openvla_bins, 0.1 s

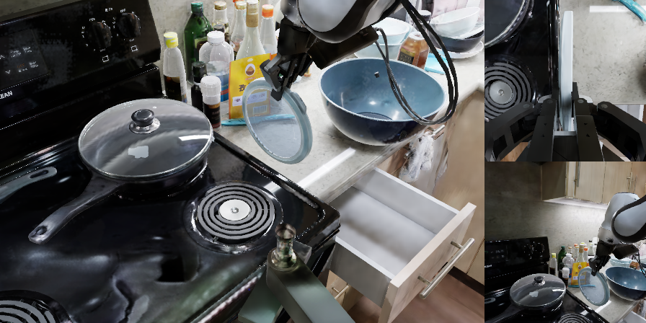R 72 -132 854, -18 63 76, 73 -43 52, 14. Camera 667, 0 -78 -63

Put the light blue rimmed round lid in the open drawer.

128 128 128 128 128 128 0
